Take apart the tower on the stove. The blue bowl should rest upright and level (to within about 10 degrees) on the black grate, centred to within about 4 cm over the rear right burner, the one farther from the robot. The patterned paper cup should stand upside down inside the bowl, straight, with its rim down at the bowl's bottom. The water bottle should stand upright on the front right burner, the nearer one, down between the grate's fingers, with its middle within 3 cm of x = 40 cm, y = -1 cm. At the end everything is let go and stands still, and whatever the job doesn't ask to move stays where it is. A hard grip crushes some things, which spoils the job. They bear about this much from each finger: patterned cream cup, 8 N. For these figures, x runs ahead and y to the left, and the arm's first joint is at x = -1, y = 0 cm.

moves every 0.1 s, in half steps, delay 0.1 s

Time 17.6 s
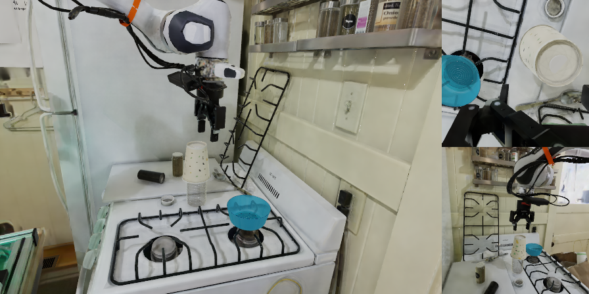C519 R491558428497600503452496588080e398461358

R470496502494506494500
R474496500494504494500
R481496493494504496500
R483496491494504496500
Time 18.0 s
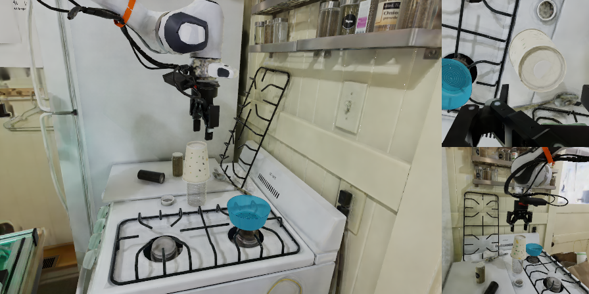C519 R487558432498600502452497588080e397461358

R483496491494506496500
R480496493494506494500
R478496496494506494500
R481496491494504494500
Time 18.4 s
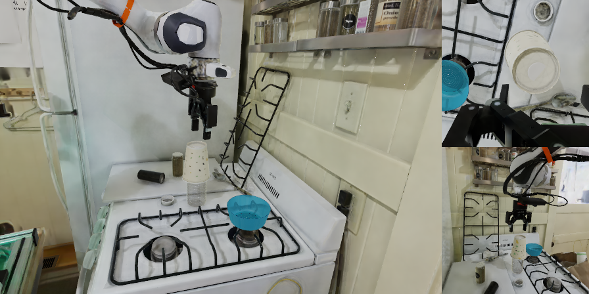C519 R486558433498600502453497588080e397461358

R487496487494504496500
R491496483494504496500
R495496480494504496500
R495496480494504496500
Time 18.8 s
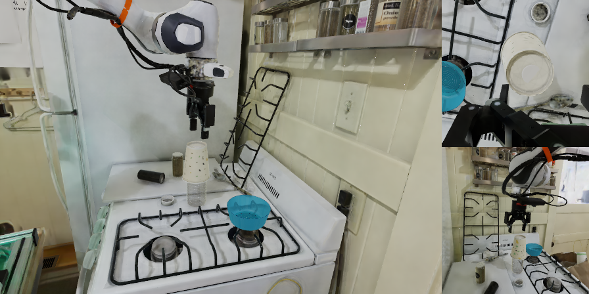C519 R485558434498600502452497588080e396461358

R495496480494504496500
R493496484496504496500
R493494488
R493496492
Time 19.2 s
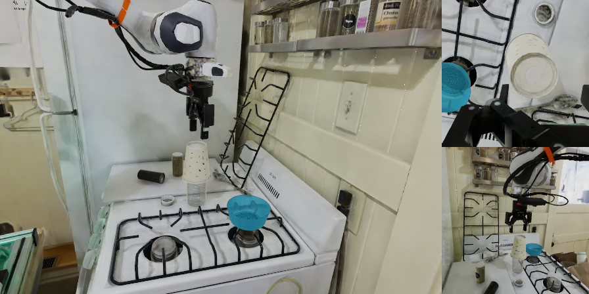C519 R485558432499600500454500589080e395460358

R498498496
hold
hold
R504502502
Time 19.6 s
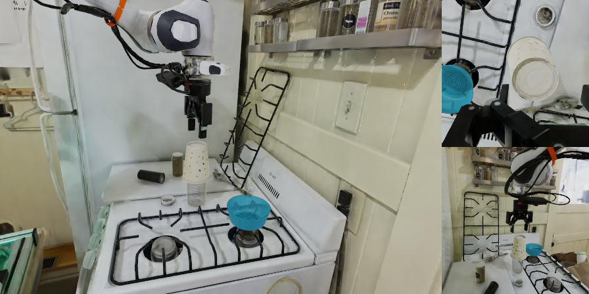C519 R484557431500600500454500589080e394460357

R504502504
R502502504
R502502504
R502502504
R504502504
R504502504
R504502502
R502502502
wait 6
R502504500
R500508498
R500512496
R497516492502500500500
R497520490
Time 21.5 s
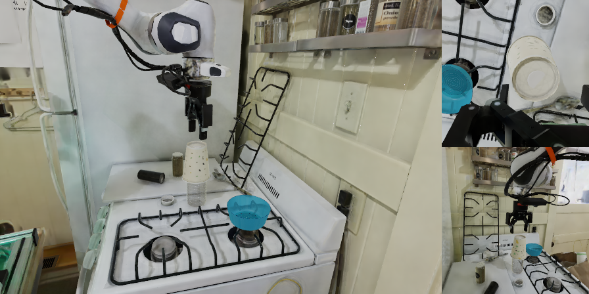C519 R484558432500600500454500589080e395460357

R495520488504500500500
R493522486
R491522487506500500500
R489520487
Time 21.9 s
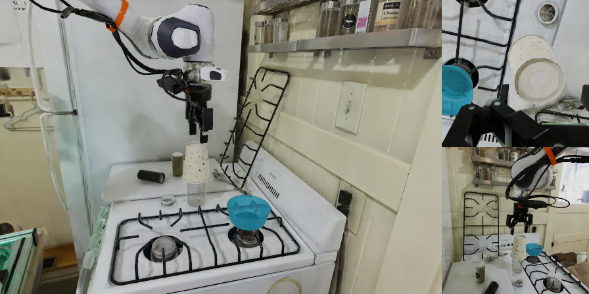C519 R485561431501600500455500589080e395460357

R489518489
R487518491
R487514493
R489516493504498502485
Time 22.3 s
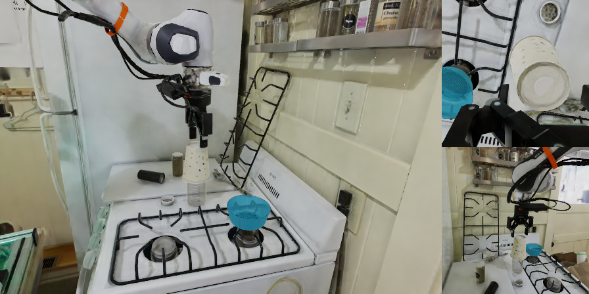C519 R485564430502600501455500589080e395460357

R490518495504498502485
R490516495504498502488
R492520495
R492520497
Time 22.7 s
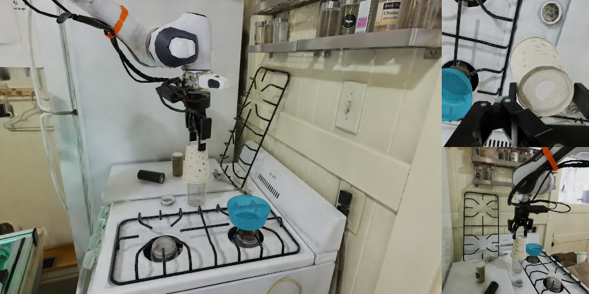C519 R484566430502600501455500589065e395460357

R492520497
R492518497
R492516497
R492516497
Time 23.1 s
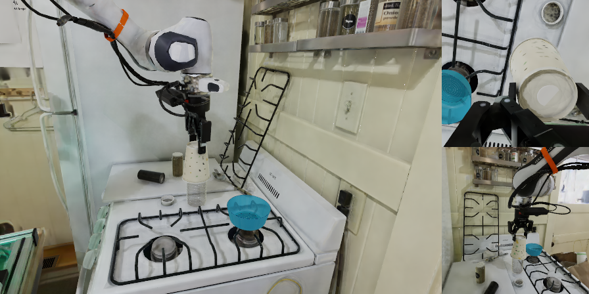C519 R484568430502600501455500589065e395460358

R492516499
R492516499
R492516499
R492516499
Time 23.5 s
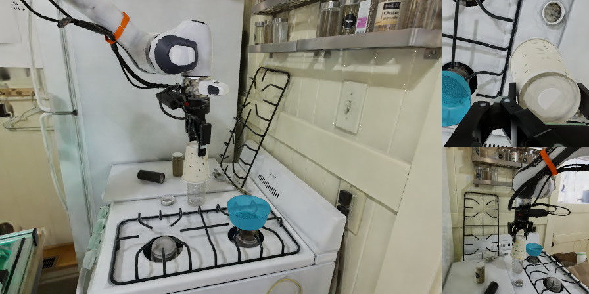C519 R484570430502600501455500589065e396460358

R492516499
R492516499
R492518497
R490522497
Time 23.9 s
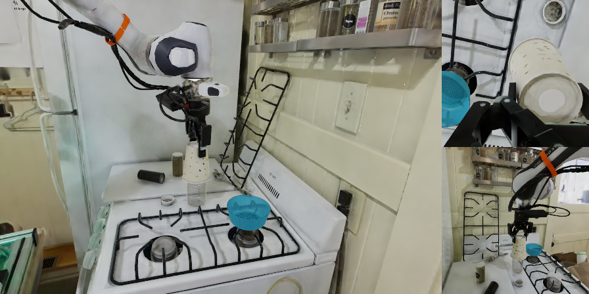C519 R485571430502600501455500589065e396461358

R490524497
R490524497
R490524497
R490522497
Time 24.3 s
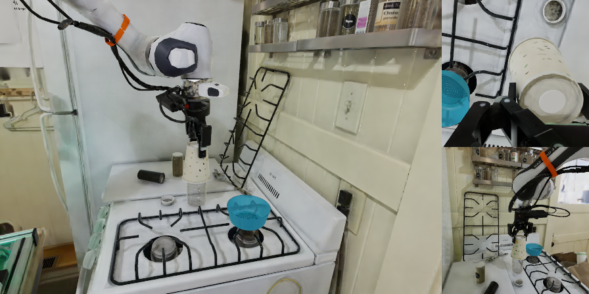C519 R485571430503600502455500589065e396461358

R490522497
R500500500500500500500
hold
hold
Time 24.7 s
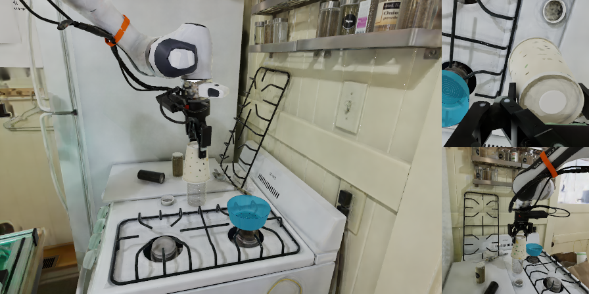C519 R485571430503600502455500589065e396461358

hold
R500482500
R500466500
R500426500
R498388498
R495350492
R493326488
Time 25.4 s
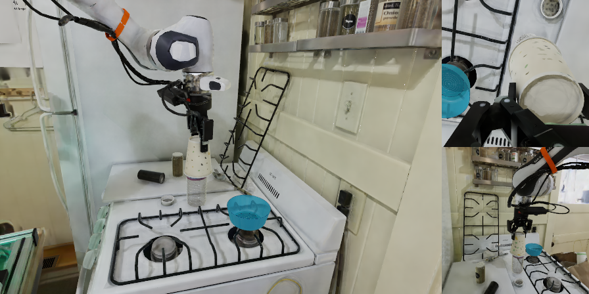C519 R486564431504600503455499589065e395460357

R514340469
R535362450
R556412434
R569452425494498504500
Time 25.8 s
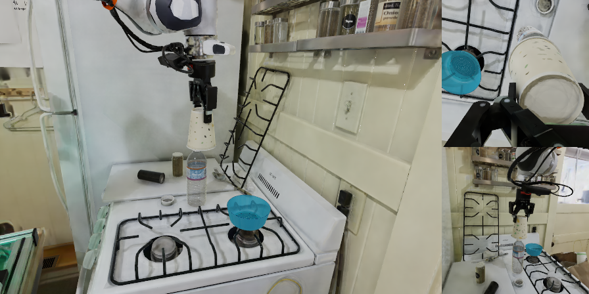C519 R489543429504600504456498590065e392459353

R573478425494498504500
R554490446494498504500
R553496450496498504500
R555498452496496506500
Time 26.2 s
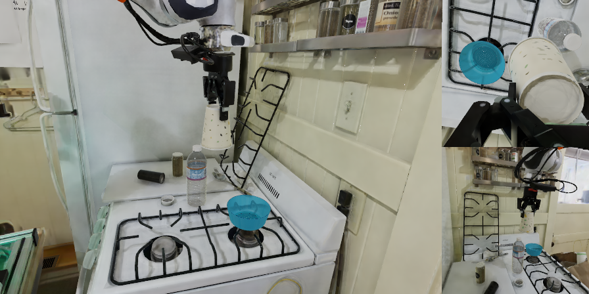C519 R500540419505600503456499590065e395459353

R562498444496496506500
R551494454498496506500
R551506456498498506500
R549518461500498506500
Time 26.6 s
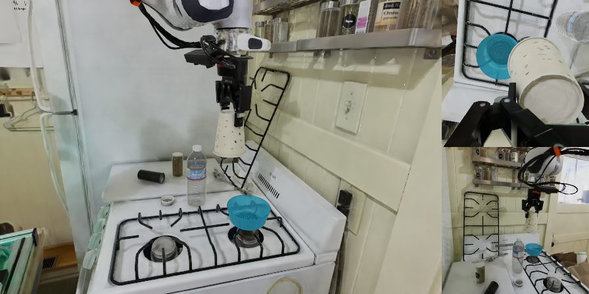C519 R509542411505600502456501590065e399461354

R553528458500498506500
R544522469502498506500
R542534475
R541548481
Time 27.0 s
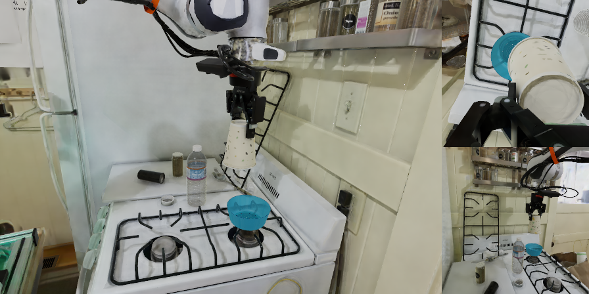C519 R515547404503600500456501590065e404463356

R541562481
R531548488
R521558491
R514564495
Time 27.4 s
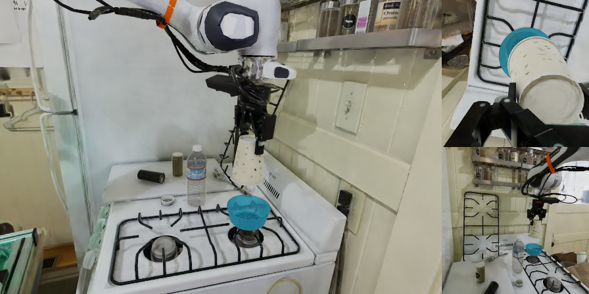C519 R521557400502600500456501590065e409465358

R510570497
R504560498
R500554498
R498544500
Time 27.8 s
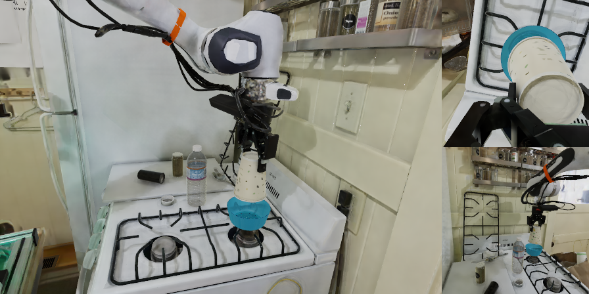C519 R523568400502600500455501589065e413467359

R496536502
R496528502
R496522502
R496516504
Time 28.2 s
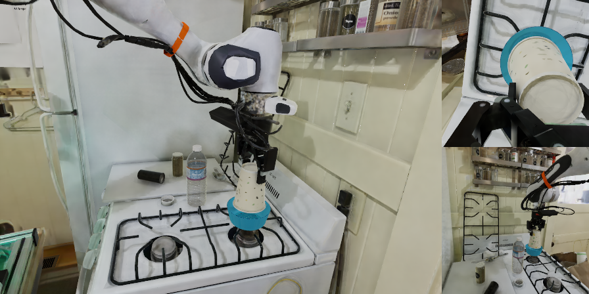C519 R523575399502600500455501589065e415469361

R496508504
R496508504
R496508504
R494510504
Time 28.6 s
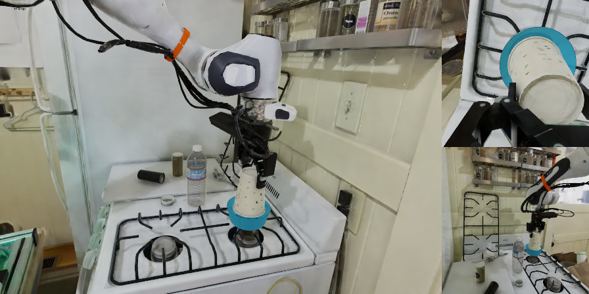C519 R523578399502600500455501589065e416469361

R494510504
R494506504
R496500504
R496494504
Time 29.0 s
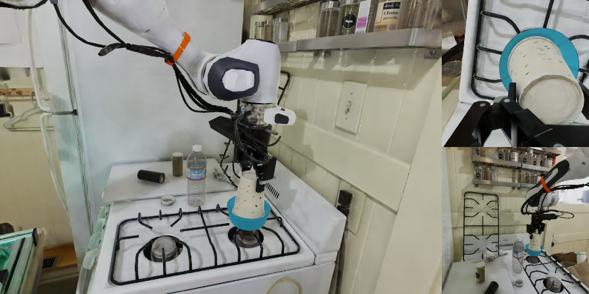C519 R523580399502600500455501589065e416470361

R496492504
R496492504
R496492504
R496492504
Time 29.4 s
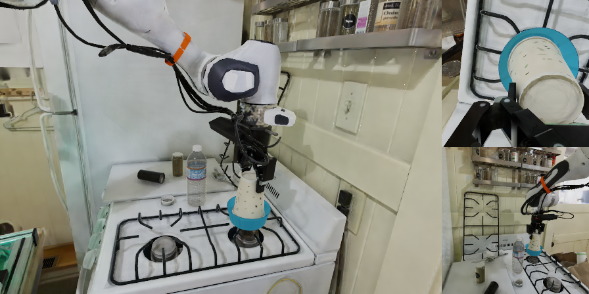C519 R523580399502600500455501589065e416470362

R494492502
R494492502
R494492500
R494494500
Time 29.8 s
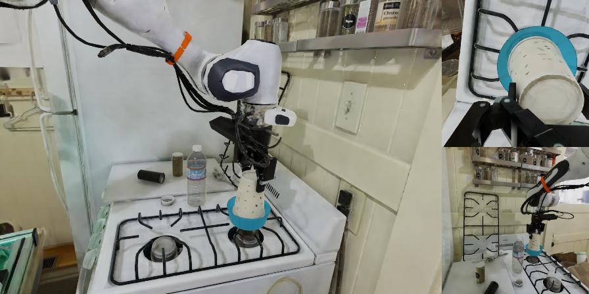C519 R523580400502600502455499589065e416470361

R494496498
R496498498
hold
hold
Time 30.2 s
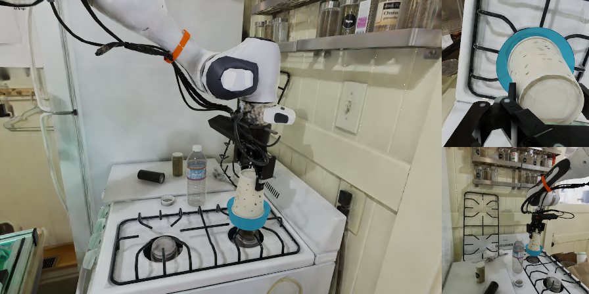C519 R522579400502600502455499589065e416469361

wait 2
R502506500498500498500
R504512502
R506514502
R508518501496500496500
R510522501
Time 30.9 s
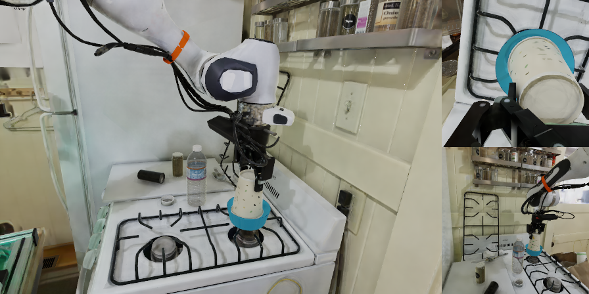C519 R522580400502600502455499589065e416469361

R512522501496500496500
R512526499496500496500
R512528499
R512526499
